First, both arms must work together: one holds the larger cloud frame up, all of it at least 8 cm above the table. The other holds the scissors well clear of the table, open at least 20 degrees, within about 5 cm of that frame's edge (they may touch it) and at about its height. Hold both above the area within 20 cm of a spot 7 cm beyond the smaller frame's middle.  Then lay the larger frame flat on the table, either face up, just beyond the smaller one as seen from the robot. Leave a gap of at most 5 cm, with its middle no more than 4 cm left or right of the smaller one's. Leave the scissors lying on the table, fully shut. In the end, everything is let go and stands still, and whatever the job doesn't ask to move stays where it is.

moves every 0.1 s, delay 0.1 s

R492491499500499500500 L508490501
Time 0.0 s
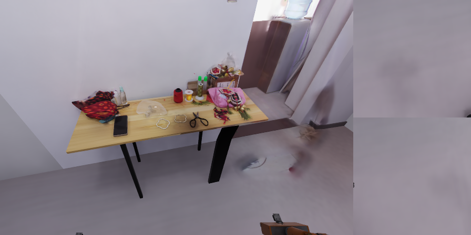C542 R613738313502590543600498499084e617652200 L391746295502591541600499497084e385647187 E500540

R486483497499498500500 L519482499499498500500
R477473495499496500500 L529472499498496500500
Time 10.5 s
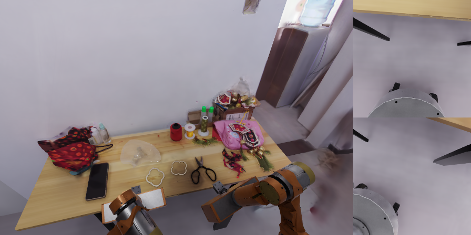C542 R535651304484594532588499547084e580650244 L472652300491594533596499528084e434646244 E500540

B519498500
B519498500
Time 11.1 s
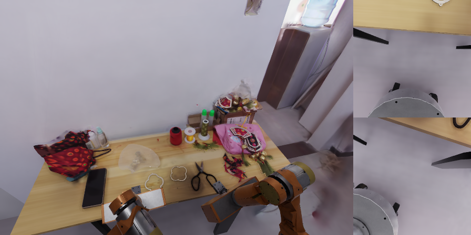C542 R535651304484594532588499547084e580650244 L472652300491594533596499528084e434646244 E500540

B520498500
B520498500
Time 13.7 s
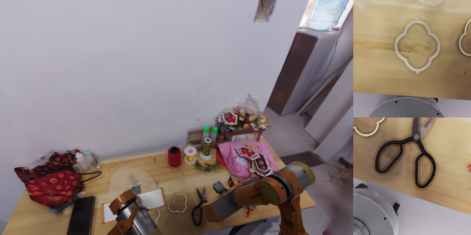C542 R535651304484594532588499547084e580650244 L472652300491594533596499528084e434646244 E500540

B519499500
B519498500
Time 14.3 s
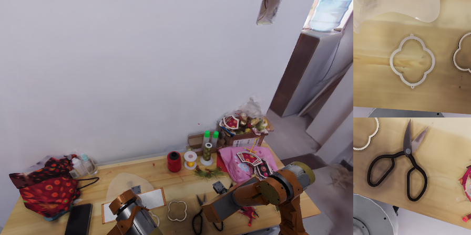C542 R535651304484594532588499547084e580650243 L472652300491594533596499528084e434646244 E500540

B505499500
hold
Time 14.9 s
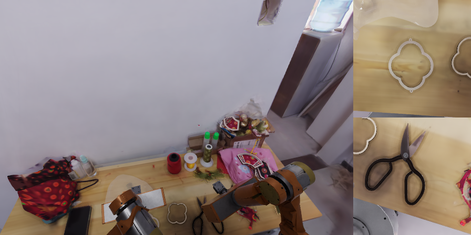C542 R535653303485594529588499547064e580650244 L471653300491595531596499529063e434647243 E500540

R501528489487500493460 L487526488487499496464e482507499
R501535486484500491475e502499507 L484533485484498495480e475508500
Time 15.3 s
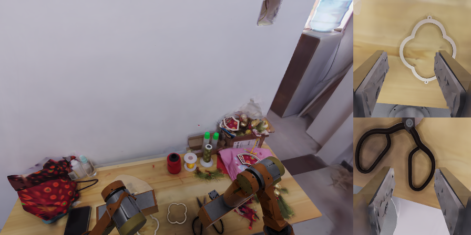C542 R535666298496600509588499547024e579649245 L465665294497599511595500531029e426649242 E500540

R501527495493500496500 L493528494492499498500
R500524498496500498500 L497525497495500498500e473505505
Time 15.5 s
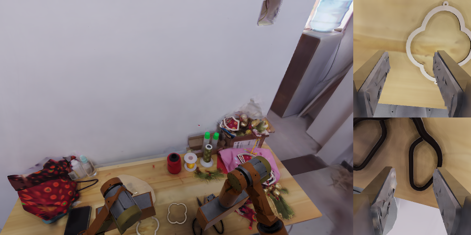C542 R535672297500600503588499547024e580650245 L464671293498600504595500532028e423651240 E500540

R500518499 L499519499497500499500e472504512
R500513499498500499500 L498513500
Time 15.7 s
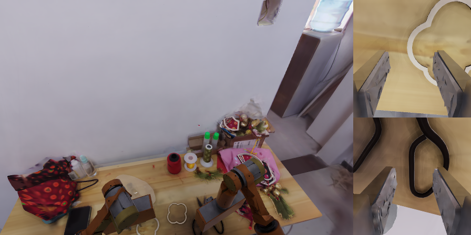C542 R536676297500600502588499547023e580650244 L463676292499600501595500532028e419651241 E500540

R500506500e506500505 L499506500
Re506500505 Le496500504
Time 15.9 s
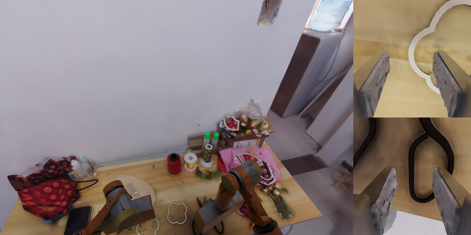C542 R535678297501600500588499547023e581650244 L464677292499600502595500532028e416652242 E500540

Le496500504
hold
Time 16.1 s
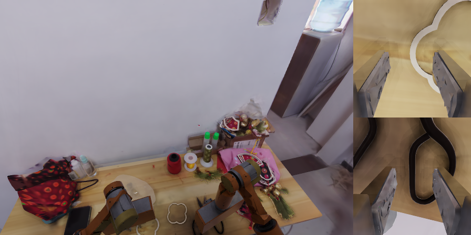C542 R535678297501600500588499547023e582650245 L463678292499600501595501532028e416652242 E500540

hold
hold
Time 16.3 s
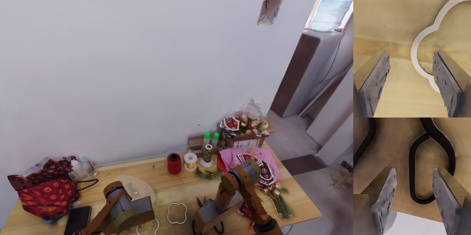C542 R535678297501600500588499547023e582650244 L463678292499600501595501532028e415652242 E500540

R500507498 L502507499
R500513497500498500500 L504514498
R500512498 L502514499e486501505
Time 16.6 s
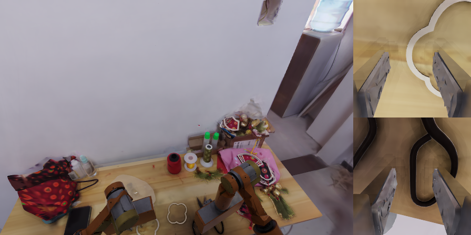C542 R535680296501600501588499548023e583651243 L465680292500600501595500531028e414652242 E500540

R500509499 L500511499e482501509
R500505499 L499507500
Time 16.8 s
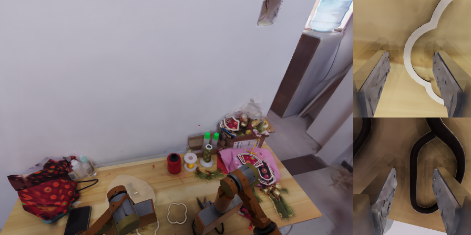C542 R535682296501600501588499548023e584651242 L464683291499600501595500531028e411652243 E500540

R500503500e507501504 L499504500
Re506501505 L500502500
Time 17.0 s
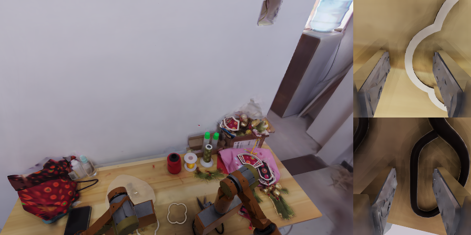C542 R535683296501600500587499548023e584651243 L465683292499600501595500531028e410652243 E500540

Le494499506
Le494499506
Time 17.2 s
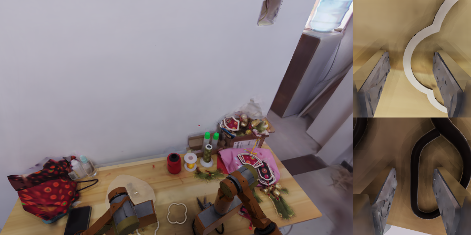C542 R535683296501600500587499549023e585651243 L465684291499600501595500532028e409652244 E500540

hold
hold
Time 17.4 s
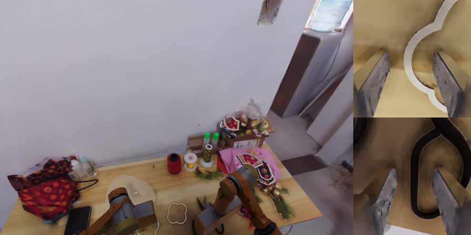C542 R535683296501600500587499549023e585651243 L465684291499600501595500531028e409652245 E500540

hold
R500500500500500500476 L499500500499500500472
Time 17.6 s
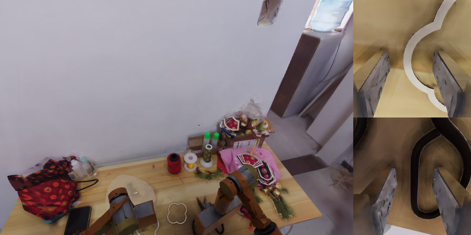C542 R535683296501600500587499549023e585651243 L465684291499600501595500531028e409652245 E500540

R500500500500500500476 L499500500499500500472
R500500500500500500495 L500500500500500500492
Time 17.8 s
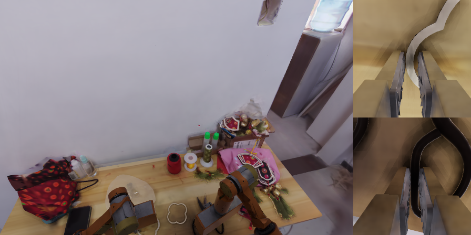C542 R535683296501600500587499549005e585651243 L465684291499600501595500531006e409652245 E500540

L501500500500500500495
L500500500500500500495
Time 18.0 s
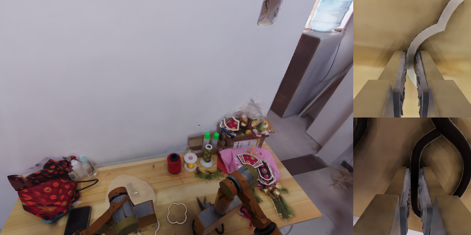C542 R535683296501600500587499549005e585651243 L465684292499600501595500531006e409652245 E500540

L500500500500500500495
R501492500500499500496 L500487500
R500483500500497500496 L500475500
R500473500500494500496 L502463503
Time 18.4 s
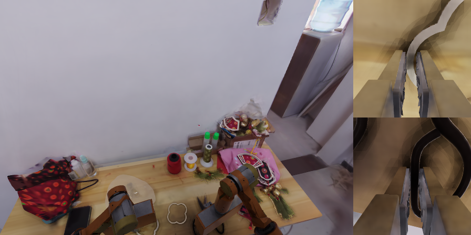C542 R536680296501600500587499550005e585651245 L464679291499600501595501531006e411651247 E500540

R500466500500493500496 L503454504e517490529
R497464502501493500496 L512458516e519485539
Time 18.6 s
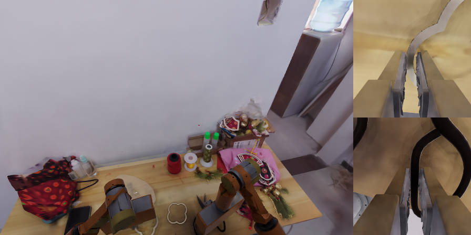C542 R536673296501600500584499555005e583650249 L465669292499600500595501532006e415649253 E500540

R494464503501492500496 L519466528
R493475503500486500496 L525479536
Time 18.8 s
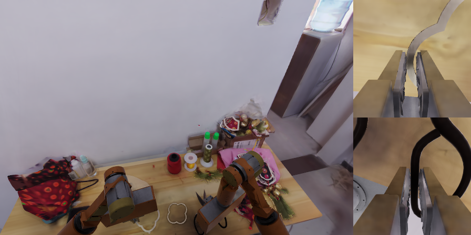C542 R535665296502600501580498559005e581648254 L469662298499600500595501531006e420646261 E500540

R493485503500481500496 L528490541
R493488502500482501496 L528494541e509477540
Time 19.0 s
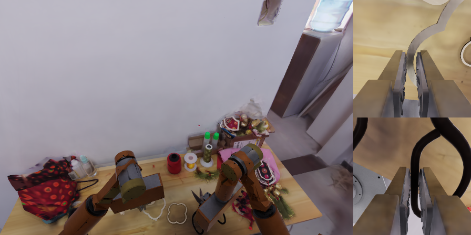C542 R533662297501600501571499571005e580646258 L474660306499600500595501532006e424641268 E500540

R494489502500484500496 L528494540e506475541
R495492502500486500496 L524494536
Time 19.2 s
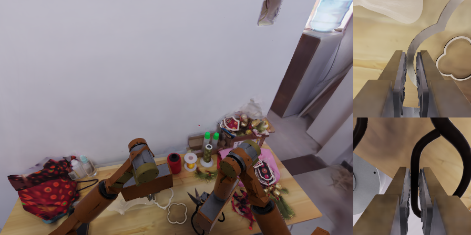C542 R532659297501600501561499579005e580645261 L481659314499600500595501531006e426637276 E500540

R495493503500488500495 L521495531
R496495502500492500496e494498501 L515497521
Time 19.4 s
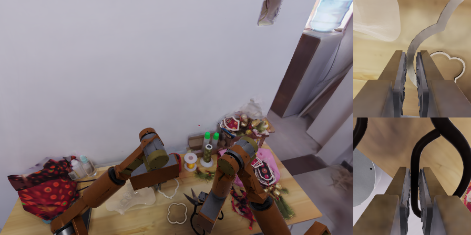C542 R531658298501600501553499584005e580644263 L485658321499600500595501532006e429632281 E500540

R497497501501495500496e493499497 L510497514e497487518
L505498507e494492514
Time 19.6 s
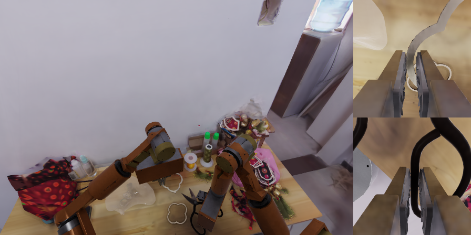C542 R530657298501600501550498587005e579643264 L488658324500600500595500531006e429630285 E500540

L500499503
hold
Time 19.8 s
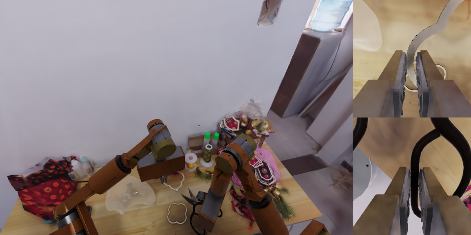C542 R530657298501600501550498587005e579643264 L488657325500600501595500531006e429628287 E500540

hold
hold
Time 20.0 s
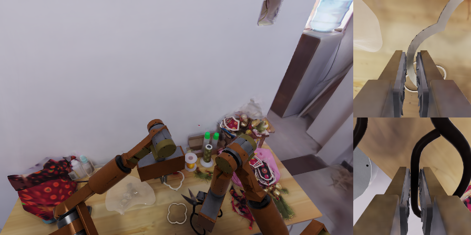C542 R530657298501600501550498587005e579643263 L488657325500600501595500531006e428628287 E500540

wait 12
R502505500500505500496 L502508501
R504511499500511500496 L503515503
R506517498500517500495 L504522505
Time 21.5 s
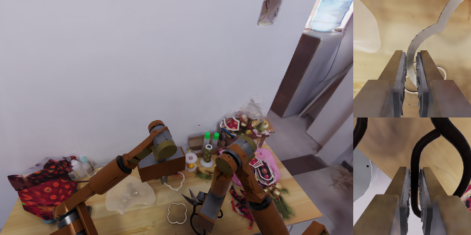C542 R531660298501600501556498583005e579644261 L489660325500600500595500531006e428629286 E500540

R507522497500521500496 L505528506e490501503
R508523497499522500496 L504529506e489500504
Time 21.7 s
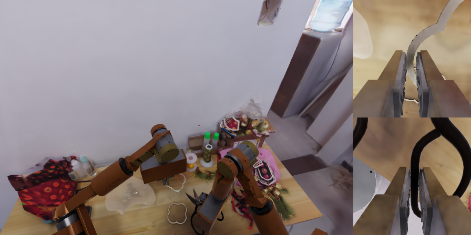C542 R533664297502600502569498573005e580646256 L490666327500600501595500531006e427629286 E500540

R508523497499522500496 L503528506
R506522498500519500496 L502525503
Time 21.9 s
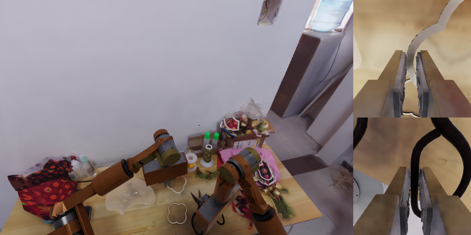C542 R534669297501600501580498560005e580648251 L491672328500600500595500531006e425630286 E500540

R505522497500516500496 L501522501
R503523498500508500496 L500519500
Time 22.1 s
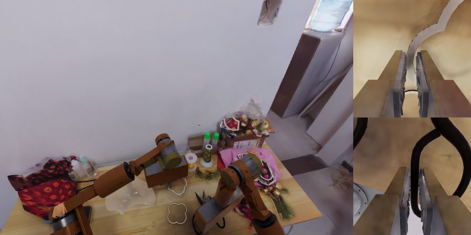C542 R535674296501600501587498549005e581649247 L492677328500600500595500531006e425630285 E500540

R502525499 L500516500e491500503
R501519499 L500511500e491498506
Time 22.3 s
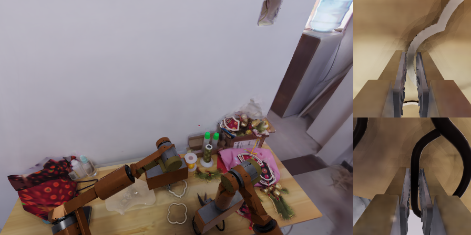C542 R535679296501600501588499548005e582650243 L492681328499600500595500531006e424631285 E500540

R501513499 L499506501
R500508500e508502502 L500504501
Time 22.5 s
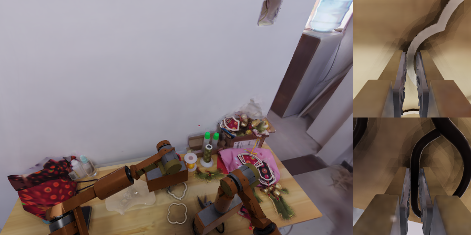C542 R535682296501600501588499548005e583651242 L491682328500600500595501531006e422631286 E500540

R500505500e508501505 L500504500
R501503500500500500516 L500502500500500500516
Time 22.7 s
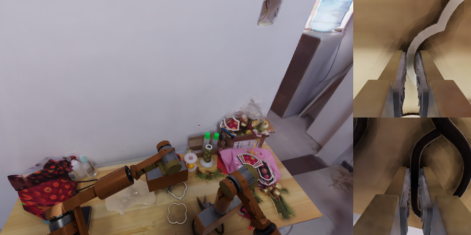C542 R535683296501600501588499548005e584651243 L492683328500600500595500531006e422631286 E500540

R500501501500500500516 L500501500500500500516e496498504
R500500500500500500506 L500500500500500500505e496498504
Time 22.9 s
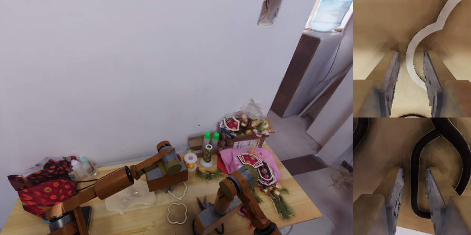C542 R535683296501600501588499548020e585651243 L491684328499600500595501531021e422630286 E500540

hold
hold
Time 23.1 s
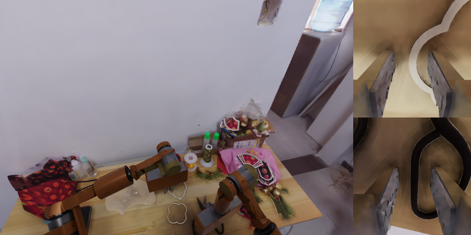C542 R535683296501600501588499548020e585651243 L491684328499600500595501531021e421630287 E500540

hold
R500495500 L500489500
R500489500 L500478500
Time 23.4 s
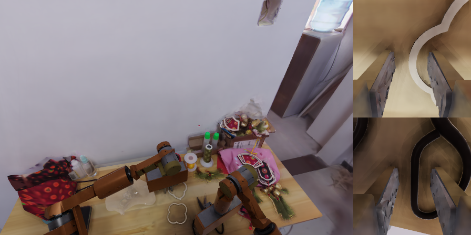C542 R536683296501600500588499548020e585651243 L491682328499600500595501531021e422630287 E500540

R498488500500502500500 L500465500
R496489500500504500500 L499455500
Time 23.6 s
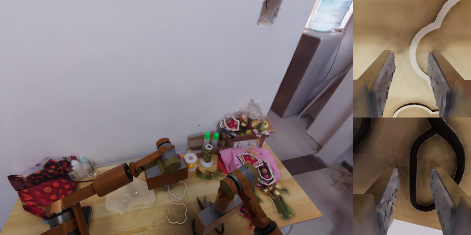C542 R535680296501600500588499547020e584651244 L491675328499600500595501531021e422628289 E500540

R495494500500508500540 L491456492500500499539
R495499500500510500540 L483460483500500499539
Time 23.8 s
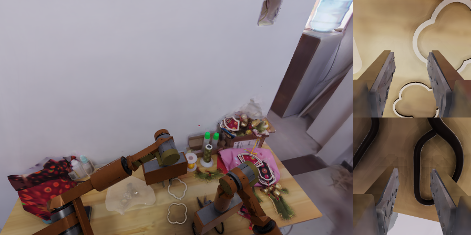C542 R534678296501600501591498542040e582650244 L490664327500600501595500531040e422627291 E500540

R493500499500513500530e495499499 L476472475501500500519e482505500
R491499499500516500510e493498498 L470483471e478511494
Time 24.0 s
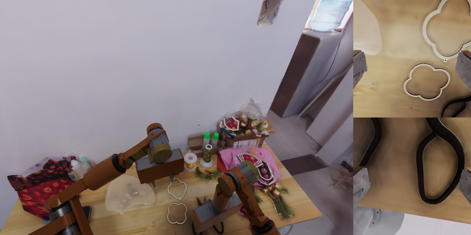C542 R533679296502600500595498532068e580650244 L485658322500600501595499532060e419628291 E500540

R493500499500514500500 L473490475
R493500499500512500500 L478492478
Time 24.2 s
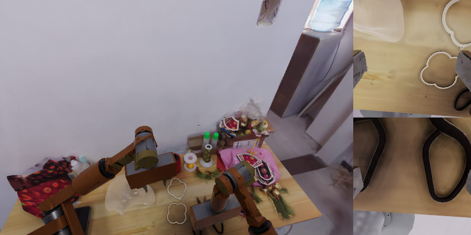C542 R531678296501600500598499522070e578650243 L479655316500600501595500531060e415630289 E500540

R495500499500508500500 L485494485
R497500499500506500500e503500504 L490496490
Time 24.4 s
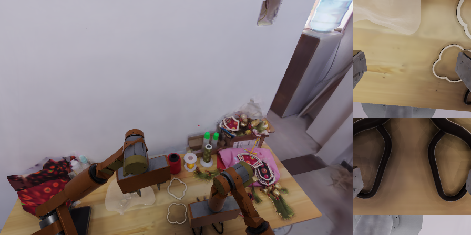C542 R530678295502600500599498516070e577649243 L475654313499600501595500531060e414632288 E500540

R499500500500503500500e506501505 L494498495
L498500499
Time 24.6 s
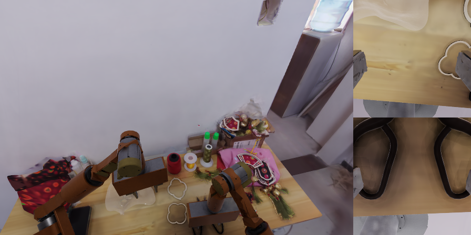C542 R529678295501600500599499512070e577649243 L474653312500600501595500531060e413632287 E500540

hold
hold
